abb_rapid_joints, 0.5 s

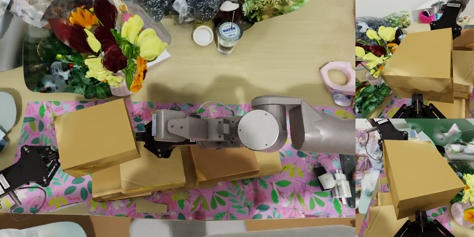R joints 67 47 -86 -127 57 29 0, 321 96 215, 24 84 -49, 97 -18 18, 1. L joints -39 108 80 -116 -58 -39 -34, 315 257 216, 46 -84 -28, -89 -41 -22, 1. Camera 118 49 823, 36 -6 -93, -16 -99 0
T_ROB_R: MoveAbsJ [66.5,46.7,-85.5,-126.9,56.7,29.1,0.0], vmax, fine, tool0;
T_ROB_R: g_MoveTo 1.2;
T_ROB_L: MoveAbsJ [-39.0,108.2,80.0,-116.3,-57.7,-38.5,-34.0], vmax, fine, tool0;
T_ROB_L: g_MoveTo 1.1;

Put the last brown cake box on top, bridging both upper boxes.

T_ROB_R: MoveAbsJ [61.0,72.6,-84.6,-129.6,45.8,9.4,23.2], vmax, fine, tool0;
T_ROB_R: g_MoveTo 2.6;
T_ROB_L: MoveAbsJ [-37.2,88.6,71.8,-115.9,-49.6,-28.3,-36.4], vmax, fine, tool0;
T_ROB_L: g_MoveTo 2.5;
